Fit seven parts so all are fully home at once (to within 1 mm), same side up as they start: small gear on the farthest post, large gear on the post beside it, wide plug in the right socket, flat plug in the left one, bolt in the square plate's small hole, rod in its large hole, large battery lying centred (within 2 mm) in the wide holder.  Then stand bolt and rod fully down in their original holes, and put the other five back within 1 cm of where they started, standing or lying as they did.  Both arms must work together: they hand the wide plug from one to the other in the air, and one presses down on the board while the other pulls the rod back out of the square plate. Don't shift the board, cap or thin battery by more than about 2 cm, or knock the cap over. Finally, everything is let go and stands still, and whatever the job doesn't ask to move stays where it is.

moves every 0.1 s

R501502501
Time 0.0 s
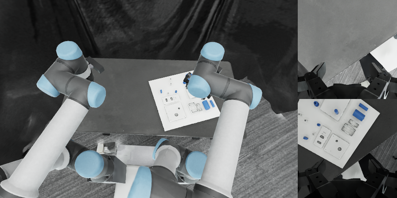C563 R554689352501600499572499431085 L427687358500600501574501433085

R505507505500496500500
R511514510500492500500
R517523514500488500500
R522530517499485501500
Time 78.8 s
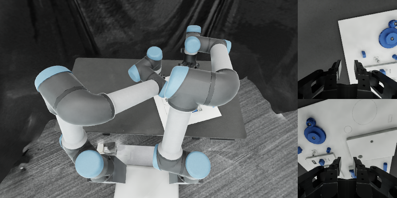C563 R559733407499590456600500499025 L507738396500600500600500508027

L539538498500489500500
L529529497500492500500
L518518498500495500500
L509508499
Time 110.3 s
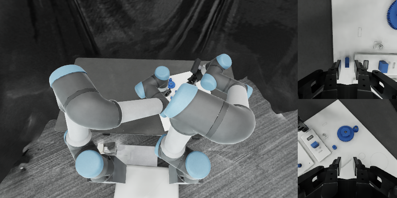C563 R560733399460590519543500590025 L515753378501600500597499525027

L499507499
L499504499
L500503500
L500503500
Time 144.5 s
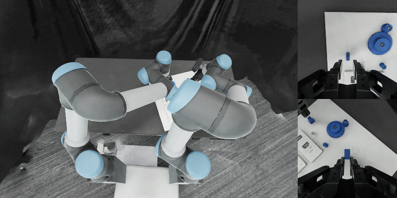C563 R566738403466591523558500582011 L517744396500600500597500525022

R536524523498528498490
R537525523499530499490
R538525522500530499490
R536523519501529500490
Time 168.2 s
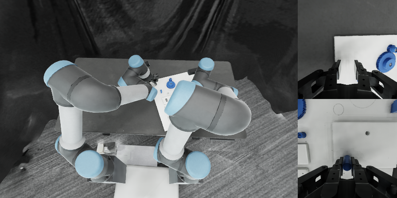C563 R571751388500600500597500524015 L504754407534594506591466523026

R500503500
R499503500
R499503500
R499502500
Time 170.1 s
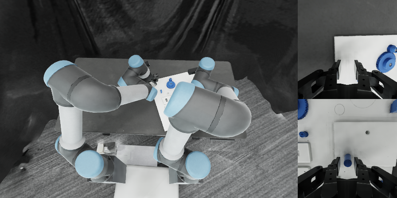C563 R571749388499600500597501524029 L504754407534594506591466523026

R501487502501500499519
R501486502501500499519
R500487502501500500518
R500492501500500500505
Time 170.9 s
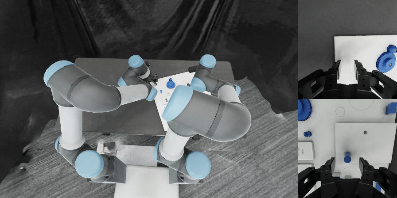C563 R571744388500600500597500524048 L504754407534594506591466523026

R500498501
R500498501
hold
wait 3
L497496494500500501500
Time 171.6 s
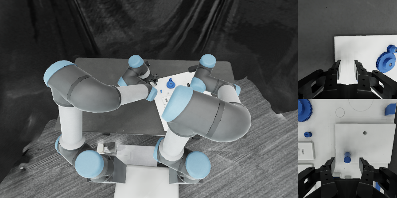C563 R571744388500600501597500524048 L504754407534594506591466523026

L489484481499500505500
L476468461498499510500
L463455444497499514500
L451452432498500516500
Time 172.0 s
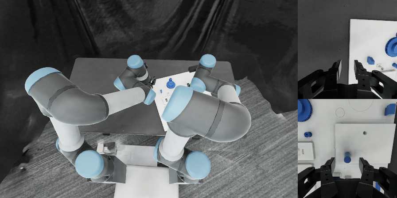C563 R571744388500600501597500524048 L497745395523597503594477525026

L443455429498501517500
L441463434499501516500
L448473447500500513500
L465484465501500508500
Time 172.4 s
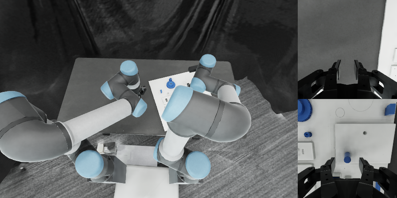C563 R571744388500600501597500524048 L476731369502600500597498525026

L484493484501500504500
L496498495
hold
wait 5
R492501508
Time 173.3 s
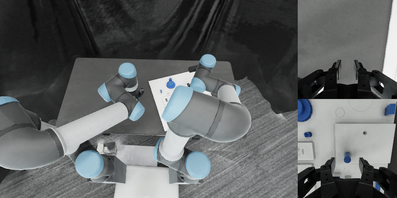C563 R571744388500600501597500524048 L473730367500600501597500525026

R469505527
R439511548
R415516558
R411518552
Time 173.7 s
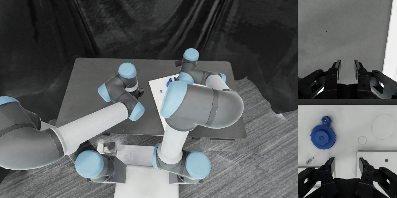C563 R553746401500600501597500524048 L473729366500600501597500525026

R431515534
R466509514
R491504503
R500502500
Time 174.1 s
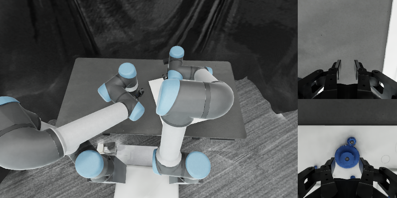C563 R535750409500600501597500524048 L473729366500600501597500525026

R500502500
R500502499
R500502499
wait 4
R500506500
R500510500
R500513500
R500512500
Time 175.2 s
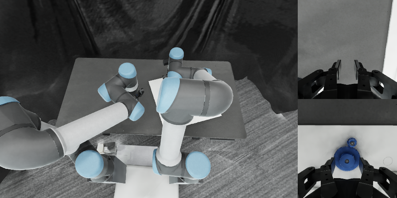C563 R535753409500600501597500524048 L473729366500600501597500525026

R500509500
R500505499
hold
hold
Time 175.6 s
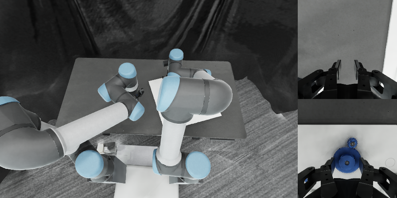C563 R535755409500600501597500524048 L473729366500600501597500525026

hold
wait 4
R500500500499500500460
R500500500499500500460
R500500501500500500460
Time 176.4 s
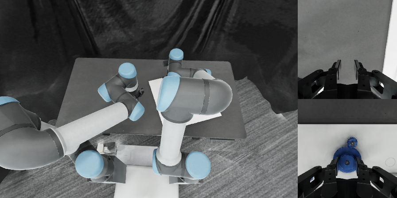C563 R535755409500600500597500524031 L473729366500600501597500525026

R500499501500500500469
R499500500500500500469
R499500500500500500469
hold
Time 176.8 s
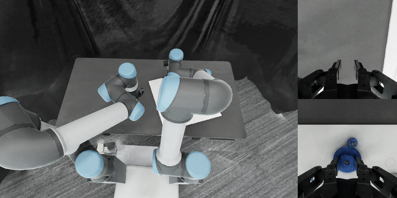C563 R535755409500600500597500524031 L473729366500600501597500525026

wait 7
R500498501
R500497501
R500496501
R500494502
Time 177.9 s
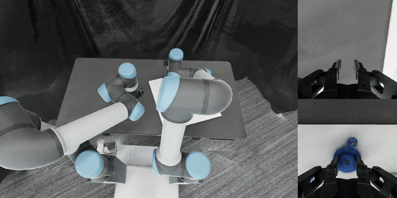C563 R535755409500600500597500524031 L473729366500600501597500525026

R500493502
R500492502
R500491502
R500491502
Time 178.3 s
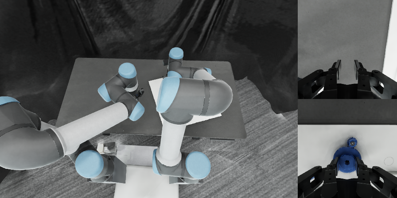C563 R535753409500600500597500524031 L473729366500600501597500525026

R500490502
R500490502
R500486502
R500483501
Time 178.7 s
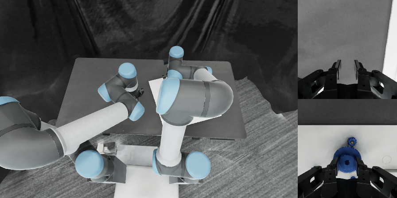C563 R535750409500600500597500524031 L473729366500600501597500525026

R500484501
R501488501
R501493502
R501495502
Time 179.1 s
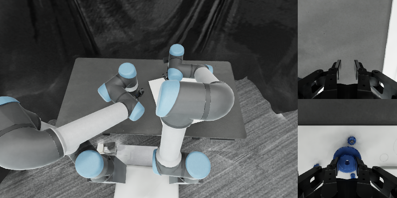C563 R535747409500600500597500524031 L473729366500600501597500525026

R501496502
R501497501
R501497501
R501498501
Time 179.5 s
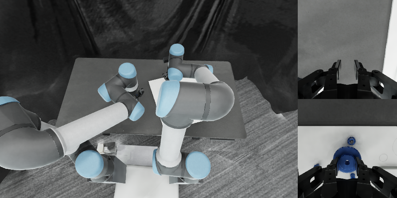C563 R535746409500600500597500524031 L473729366500600501597500525026

hold
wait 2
R521503511
R569512532
R615522546
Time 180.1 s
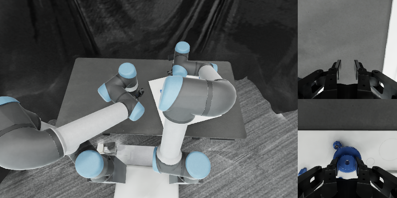C563 R543747414500600501597500524031 L473729366500600501597500525026

R611523538
R561515517
R516506503
R499503499
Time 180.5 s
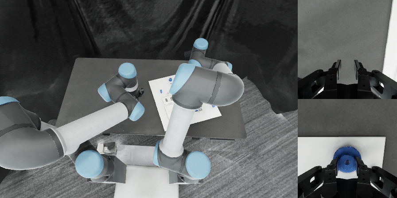C563 R570753425500600501597500524031 L473729366500600501597500525026

R500503499
R500502499
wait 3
R499504500
R499505500
R500505499
R500504499
R500504499
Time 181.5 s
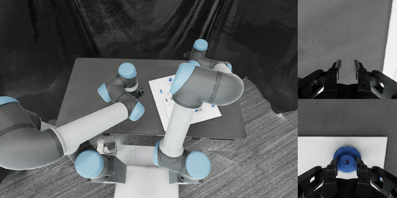C563 R570754425500600501597500524031 L473729366500600501597500525026

R500503500
R500503500
R500502500
hold
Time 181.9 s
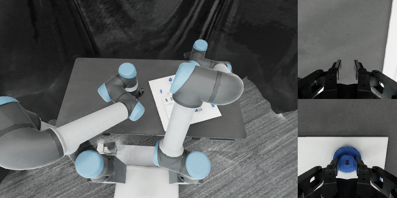C563 R570755425500600500597500524031 L473729366500600501597500525026

hold
hold
R500500500500500500514
R500500500500500500514
R500500500499500500514
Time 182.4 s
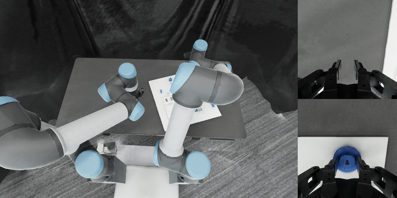C563 R570755425500600500597500524041 L473729366500600501597500525026

R500500500500500500508
hold
hold
hold
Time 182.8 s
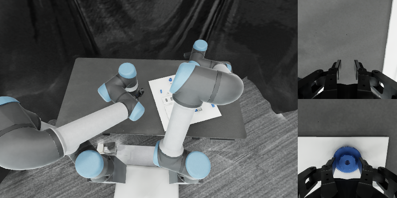C563 R570755425500600500597500524045 L473729366500600501597500525026

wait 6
R500496500
R500494500
R500490500
R500489500
R500492500
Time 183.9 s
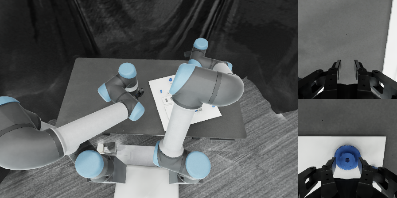C563 R570752425500600500597500524045 L473729366500600501597500525026

R500497500
hold
hold
R477499500
R428498496
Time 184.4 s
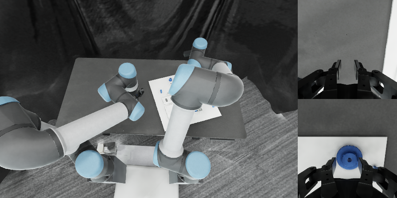C563 R565751424500600500597500524045 L473729366500600501597500525026

R386497489
R394498485
R443499489
R484500495
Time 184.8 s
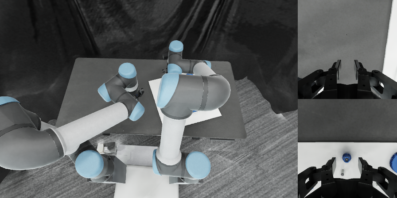C563 R535750420500600501597500524045 L473729366500600501597500525026

hold
hold
R500502499
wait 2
R500505499499500500492
R499509499499500500492
R499513500499500500493
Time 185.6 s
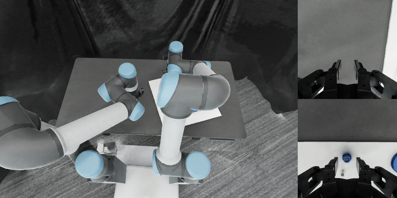C563 R535752419500600500597500524037 L473729366500600501597500525026

R499513500
R500510500
R500509499
R500510500
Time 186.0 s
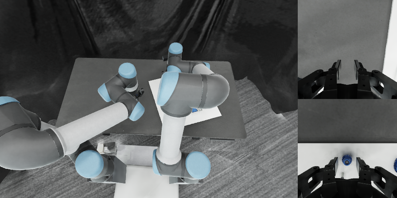C563 R535755419500600500597500524037 L473729366500600501597500525026

R500510499
R500507500
R500504499
R500503500
